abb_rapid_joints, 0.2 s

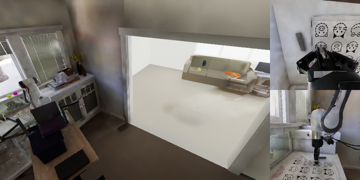R joints 10 15 -1 -147 -1 162 -9, 441 71 22, 0 0 -100, -33 94 0, 20. Camera -2008 -5 1477, 63 -58 -52, -68 -73 0
MoveAbsJ [9.8,14.7,-0.8,-146.9,-0.8,162.1,-8.8], vmax, fine, tool0;
g_MoveTo 20.1;

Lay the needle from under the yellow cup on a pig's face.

MoveAbsJ [10.6,4.9,-2.6,-148.3,-0.9,153.3,-1.5], vmax, fine, tool0;
g_MoveTo 20.0;
